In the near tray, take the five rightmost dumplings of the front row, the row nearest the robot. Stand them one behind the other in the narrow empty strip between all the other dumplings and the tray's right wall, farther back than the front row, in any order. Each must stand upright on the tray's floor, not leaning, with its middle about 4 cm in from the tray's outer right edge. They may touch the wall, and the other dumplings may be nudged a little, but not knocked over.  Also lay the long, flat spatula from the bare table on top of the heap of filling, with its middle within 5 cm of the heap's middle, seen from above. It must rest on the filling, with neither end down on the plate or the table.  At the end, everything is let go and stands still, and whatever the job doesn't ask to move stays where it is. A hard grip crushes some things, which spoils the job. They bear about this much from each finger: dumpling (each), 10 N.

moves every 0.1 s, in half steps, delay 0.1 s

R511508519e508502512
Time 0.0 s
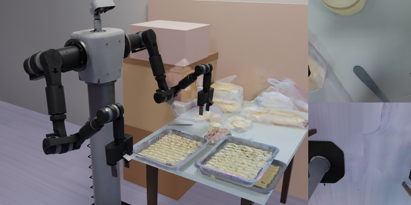C520 R464700577501600501446501416080e404680608 L580700753496600501443499418080e527681791

R540522570505502504500e527506544
R574536638507504507500e555508586
R601534700507502507500e573504622
R611516736505498504500e579494642
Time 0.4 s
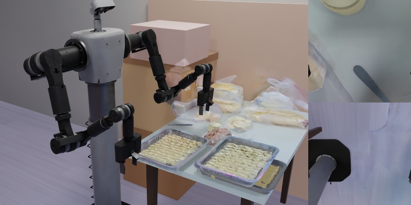C520 R474706596498600503444501417080e410681620 L580700753496600501443499418080e527681791

R608492746500496500500e575482647
R592470730497494495500e566472637
R570460687497496492500e549470609
R542468616498498494500e530478569
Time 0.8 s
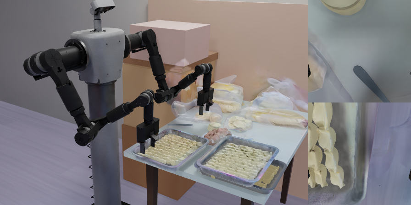C520 R494704642498600501444500417080e423678646 L580700753496600501443499418080e527681791

R515486548e512490528
R502496511
hold
hold
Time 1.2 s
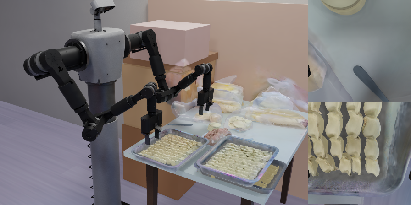C520 R498700653501600500445500416080e426675654 L580700753496600501443499418080e527681791

R499502496
R498502497
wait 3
R500500500500500500460
R500500500500500500460
R500500500500500500460
R500500500500500500477
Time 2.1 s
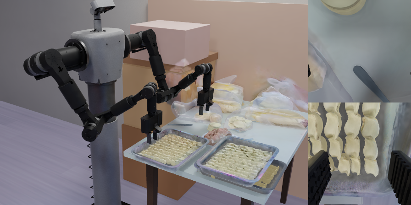C520 R498701653501600500445500416034e426675653 L580700753496600501443499418080e527681791

R500500500500500500489
hold
hold
hold
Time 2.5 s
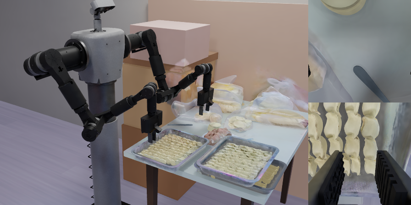C520 R498701653501600500445500416024e424677653 L580700753496600501443499418080e527681791

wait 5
R477512498500496500500e480514499
R425538500500488500500e431546498
R381556506500482500500e389566500
R392550508499484503500e400554502
R445526504499494503500e451524502
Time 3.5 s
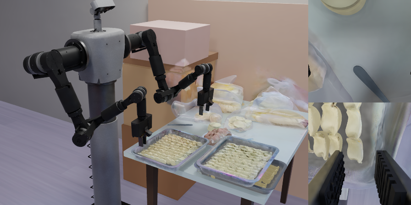C520 R480709653500600500453500412024e413684653 L580700753496600501443499418080e527681791

R486508500
hold
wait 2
R503508505e498500504
R509524513e494502509
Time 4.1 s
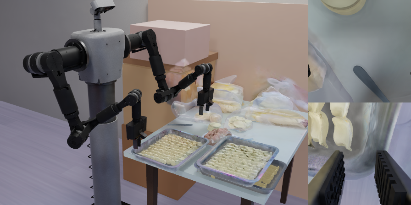C520 R479710653500600499454500411024e408686653 L580700753496600501443499418080e527681791

R508528516e493502512
R502516511e496502508
R501504504
hold
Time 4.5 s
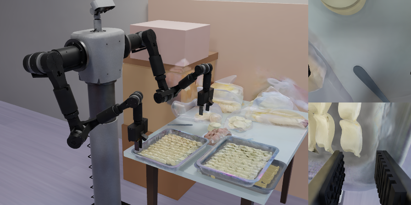C520 R480713655500600500454500411024e407686655 L580700753496600501443499418080e527681791

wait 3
R504508499
R509516499
R507518500e498502472
R507516500e500502464
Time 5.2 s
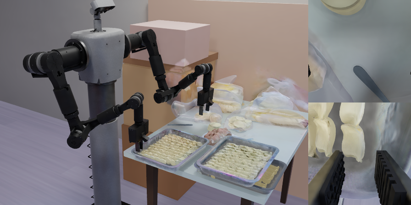C520 R481716656500600501454501411024e407686654 L580700753496600501443499418080e527681791

R507514493
R505512497
R504512499
R504510499500502500500e501500473
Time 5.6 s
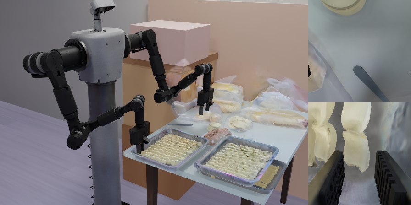C520 R483718655500600500454500411024e407686650 L580700753496600501443499418080e527681791

R504510499e502498467
R504508492
R503506498
R503506501
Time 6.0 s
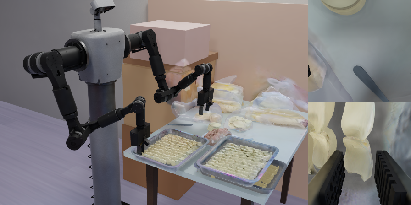C520 R483720655500600500453500412024e407686646 L580700753496600501443499418080e527681791

R500506500e500500478
R500506500e500498476
R501506494
R500506500
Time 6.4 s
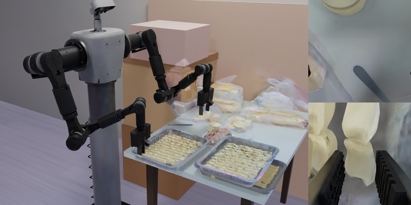C520 R484722655500600500453500412024e407686644 L580700753496600501443499418080e527681791

R500504500
R500504500
R500506500e499498481
R500506500e500498478
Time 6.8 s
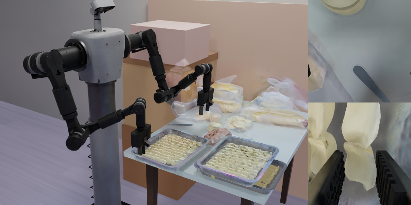C520 R484722656500600500453500412024e407686644 L580700753496600501443499418080e527681791

R501502497
R500502500
R501502502
R501504502
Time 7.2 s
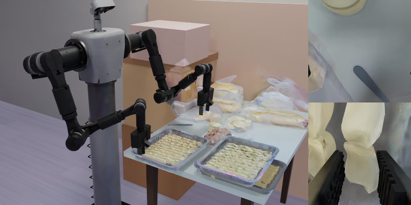C520 R484723656500600500453500412024e407686641 L580700753496600501443499418080e527681791

R501504502
R500504500e500498483
Re500498483
R499502496
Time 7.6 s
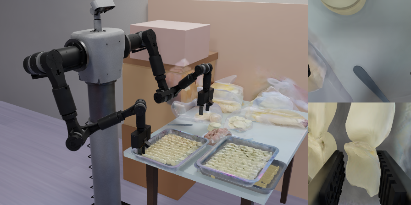C520 R484724656500600500453500412024e407686640 L580700753496600501443499418080e527681791

hold
hold
R502500499500500500495
R500500500500500500495
R500500500500500500495
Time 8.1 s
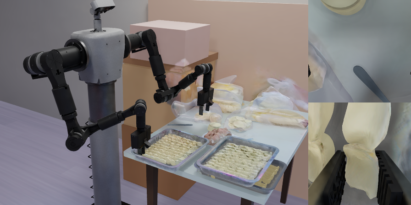C520 R484724656500600500453500412020e407686640 L580700753496600501443499418080e527681791

R500498500500500500495
R500500500500500500495
hold
hold
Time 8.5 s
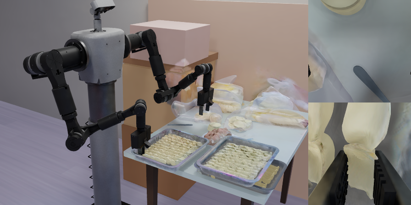C520 R484724656500600500453500412017e407686639 L580700753496600501443499418080e527681791

hold
R500488500500500500509
R500476500
R502470499
R503470501
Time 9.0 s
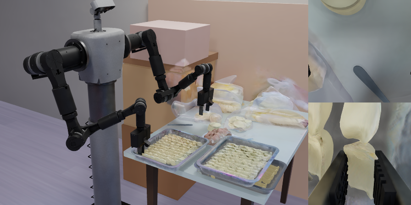C520 R483721656499600500453499412017e408685639 L580700753496600501443499418080e527681791

R503470501
R503470501e516490484
R503470501e515490480
R503470498
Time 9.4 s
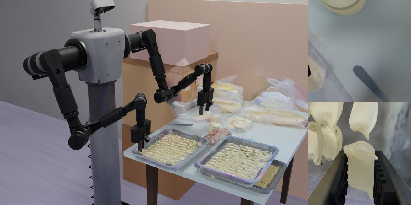C520 R484714656500600500453500412017e411684638 L580700753496600501443499418080e527681791

R502470499
R502482499
R502494499
hold
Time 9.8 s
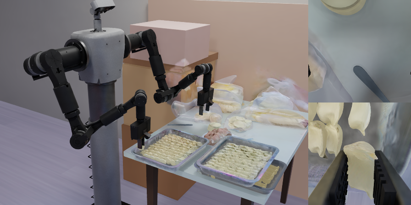C520 R484711656500600500453500412017e414682636 L580700753496600501443499418080e527681791

hold
R513502491500504500500e508496497
R545506470500510500500e527484489
R576510449500516500500e547470480
R590508437500520500500e558460475
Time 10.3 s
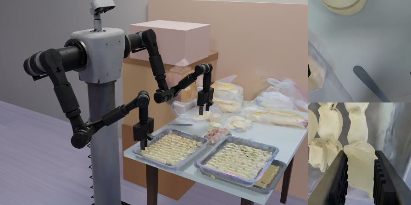C520 R492713650500600500448500415017e418680634 L580700753496600501443499418080e527681791

R582504440500518500500e554460476
R554500459500512500500e538470484
R522498483e517486493
R505500497
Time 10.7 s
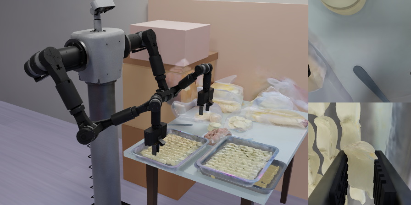C520 R503713642500600500440500420017e425674631 L580700753496600501443499418080e527681791

hold
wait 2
R496506493e495502496
R489518483e486508490
R488520482e483510490
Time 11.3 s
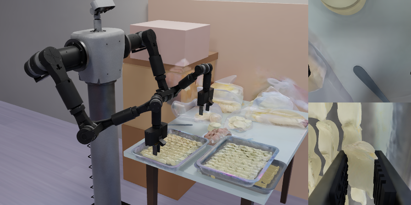C520 R503714641500600500440500420017e425674631 L580700753496600501443499418080e527681791

R491512490e491506494
R498504497
hold
hold
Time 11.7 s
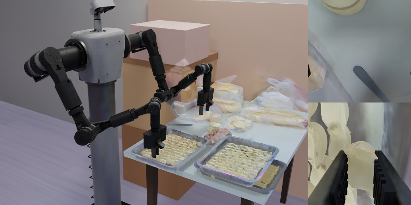C520 R502716639500600500440500420017e423675629 L580700753496600501443499418080e527681791

hold
R498506497
R497512495
R495518496
R496522498
R497522499
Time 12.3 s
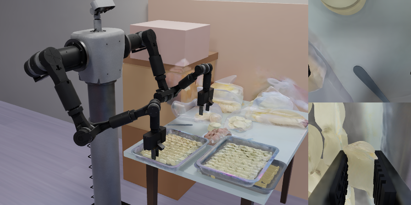C520 R502718639501600500440500420017e422676629 L580700753496600501443499418080e527681791

R497514499
R503504505
R508500512
R509500513
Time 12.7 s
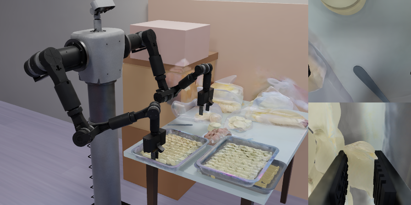C520 R502721639500600500440500420017e421677629 L580700753496600501443499418080e527681791

R508500512
R508500512
R504500507
R500502500
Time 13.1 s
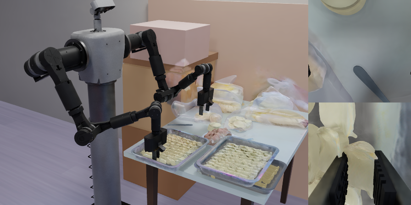C520 R503721641500600500440500420017e422676631 L580700753496600501443499418080e527681791

R497502495
R496502493
R494502492
R496502493
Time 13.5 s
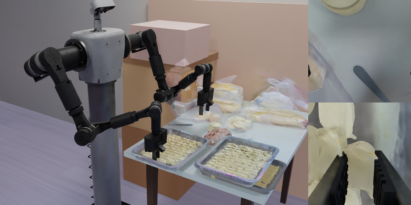C520 R503721640500600500440500420017e422676631 L580700753496600501443499418080e527681791

R497502495
R497502495
R498502497
R499504498
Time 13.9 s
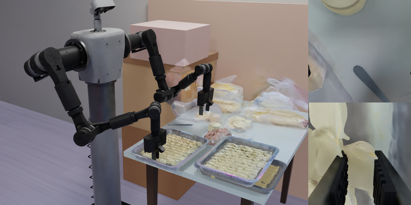C520 R502721639500600500440500420017e422677630 L580700753496600501443499418080e527681791

R499504498
R499504498
R500506500
R500506500
R498506501
R498506501
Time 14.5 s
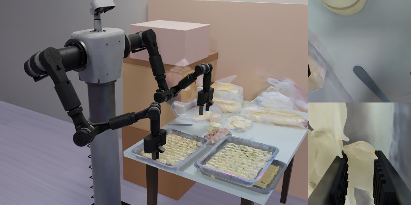C520 R503722639501600500440501420017e421677630 L580700753496600501443499418080e527681791

R499506498
R499506498
R499506498
R498504501
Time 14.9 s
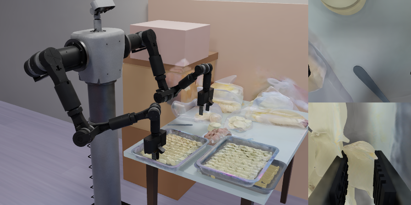C520 R503723639501600501440501420017e421677630 L580700753496600501443499418080e527681791

hold
hold
hold
R499502498500500500514
R499502498500500500508
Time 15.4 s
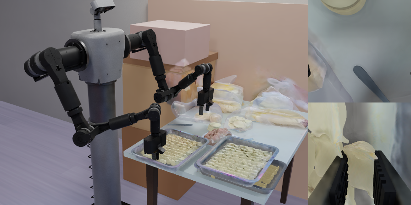C520 R503723639501600501440501420021e421677630 L580700753496600501443499418080e527681791

hold
hold
hold
hold
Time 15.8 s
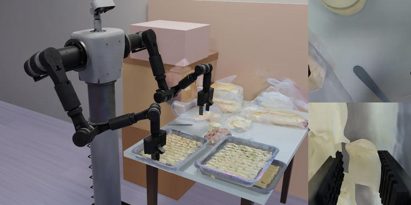C520 R503723639501600501440501420026e421677630 L580700753496600501443499418080e527681791

hold
R500490500
R500476500
R500470500
R502474499
R503474501
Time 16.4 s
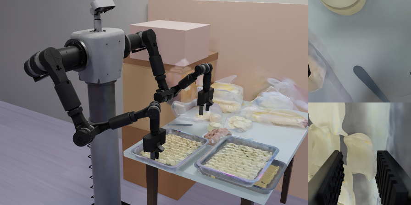C520 R501719639500600500440500420025e422676629 L580700753496600501443499418080e527681791

R503472501
R503470501
R502470499
R502470499
